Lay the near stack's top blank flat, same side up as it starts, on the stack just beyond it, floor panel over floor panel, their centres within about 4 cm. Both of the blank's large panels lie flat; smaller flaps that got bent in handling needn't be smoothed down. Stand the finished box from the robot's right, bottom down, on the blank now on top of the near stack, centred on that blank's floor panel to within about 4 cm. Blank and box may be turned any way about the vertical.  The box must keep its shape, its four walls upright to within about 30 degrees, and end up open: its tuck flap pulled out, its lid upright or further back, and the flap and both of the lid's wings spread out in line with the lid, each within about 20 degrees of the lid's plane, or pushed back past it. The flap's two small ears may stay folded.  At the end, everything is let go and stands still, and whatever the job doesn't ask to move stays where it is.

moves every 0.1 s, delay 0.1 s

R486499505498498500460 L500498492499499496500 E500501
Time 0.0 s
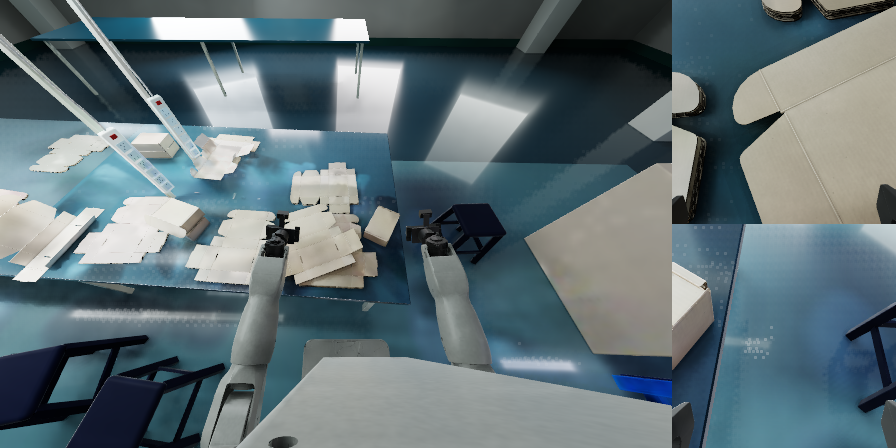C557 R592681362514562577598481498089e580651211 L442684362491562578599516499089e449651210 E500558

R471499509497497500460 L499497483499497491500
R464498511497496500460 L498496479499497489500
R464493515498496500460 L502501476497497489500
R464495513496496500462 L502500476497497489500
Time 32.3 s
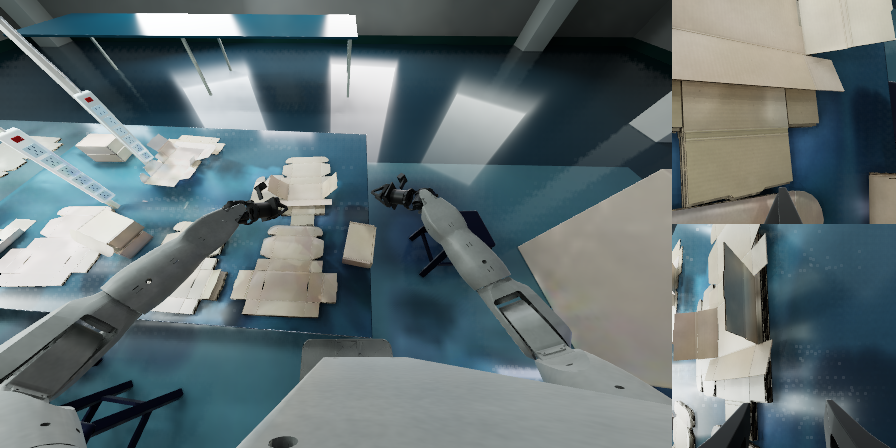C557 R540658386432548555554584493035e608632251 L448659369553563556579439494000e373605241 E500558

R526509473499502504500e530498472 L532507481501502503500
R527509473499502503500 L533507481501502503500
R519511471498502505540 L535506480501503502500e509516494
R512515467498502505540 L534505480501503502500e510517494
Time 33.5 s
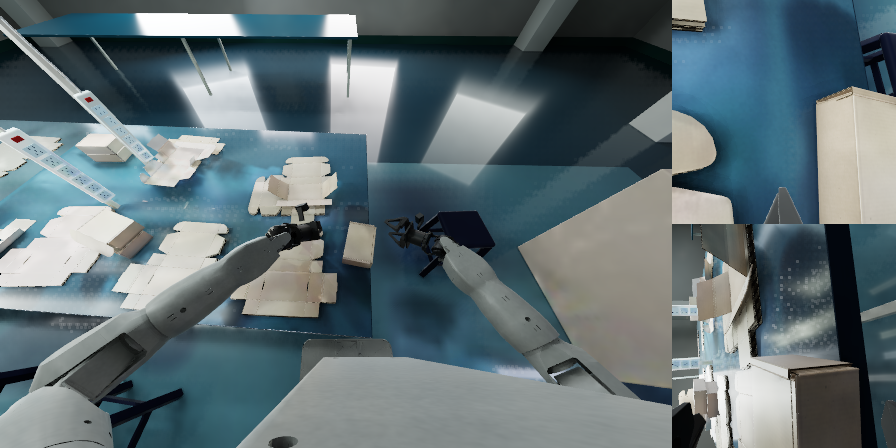C557 R550672350426534558533593486089e623633216 L485664347549568555586451484000e382618238 E500558

R503517465498502504500 L535506479501502502500
R503515468498502504500 L533506481501502502500
R502511478499501503500 L521503489
R502507482499501502500 L509500496
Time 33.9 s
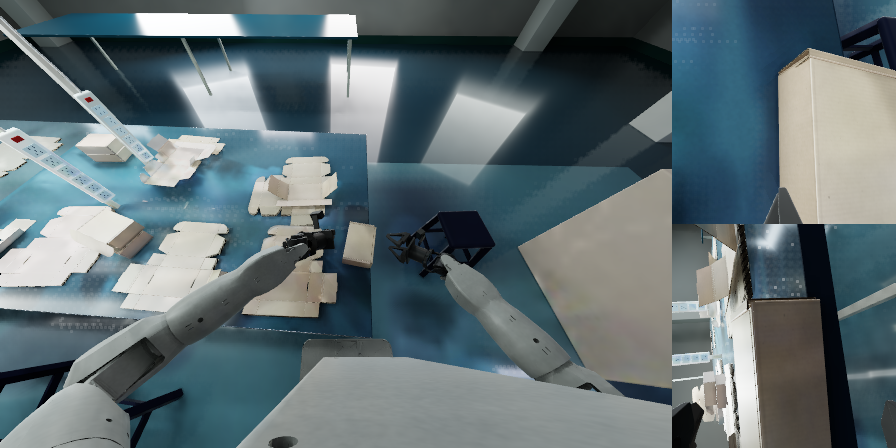C557 R550678337426532559527595483089e625632207 L497666339549569554587453482000e388623237 E500558

R503506484500501502500
R502504485500501502500e498502484 L498501501
R502506487499501502500e497503486 L498501501
R501507488
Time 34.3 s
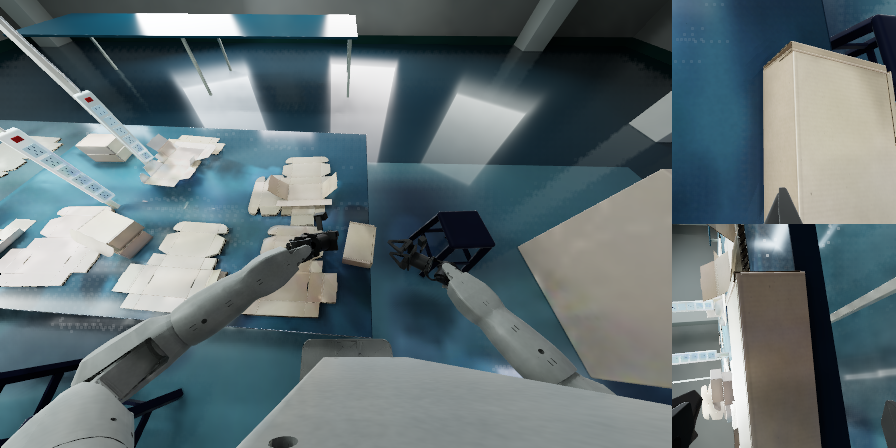C557 R552679334426530560525595483089e625632202 L497666339549568554586453482000e389624237 E500558

R497506489
R499504491500501501500
R500502492
R500503492
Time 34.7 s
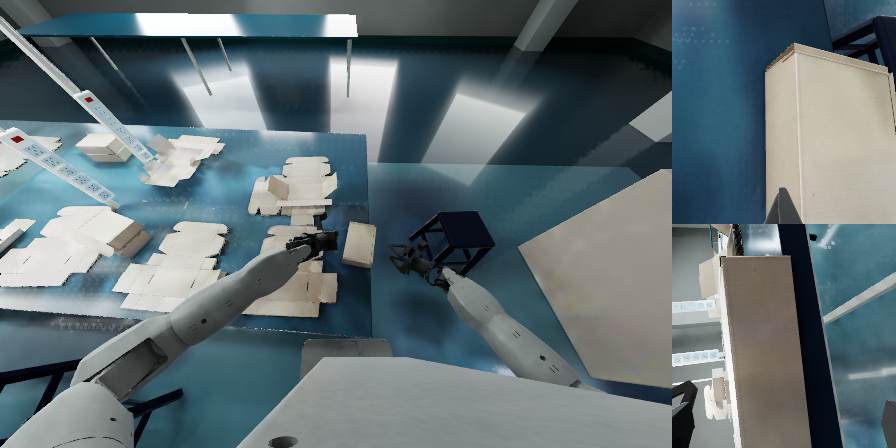C557 R551681329426529560522596482089e625632199 L497666340548568555587453482000e389624237 E500558

R500503493500500501500
R501501497
hold
hold
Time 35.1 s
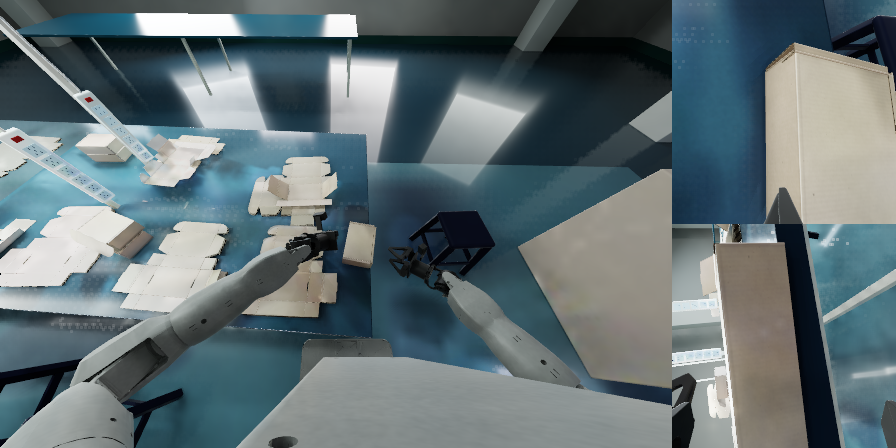C557 R551682328425528560521596482089e625632197 L497666340548568555587453482000e389624237 E500558

hold
L504511505
L508520509
L510526512
L515525511
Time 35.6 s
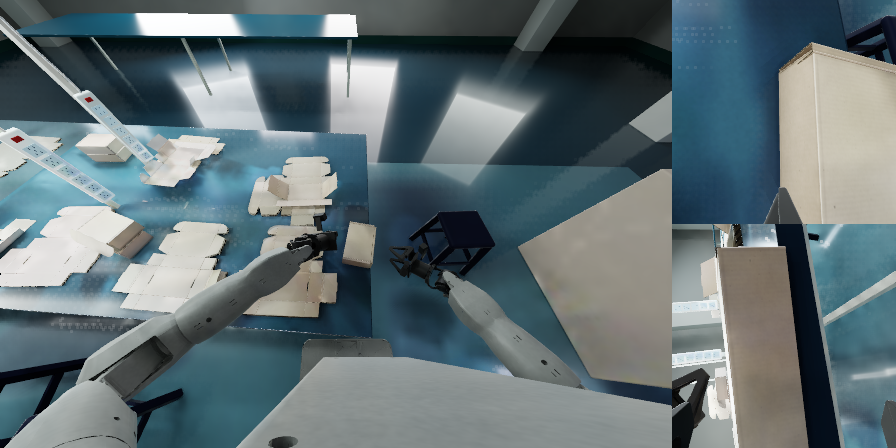C557 R552681328426528561521596482089e625632197 L497671342547569555587454482000e390626238 E500558

L514522508
L514522503
L517514498
L519507497
